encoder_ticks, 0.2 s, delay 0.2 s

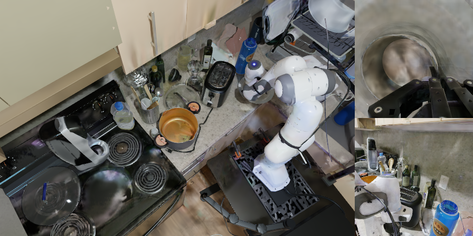R joints 1 11 -21 -145 -29 159 2, 442 -182 -15, 1 -26 -97, -6 97 -26, 4. Camera -120 665 1344, 40 -22 -89, -47 -88 1
2064,2169,1806,397,1723,3858,2074,4

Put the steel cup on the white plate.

2063,2167,1802,390,1683,3873,2110,28
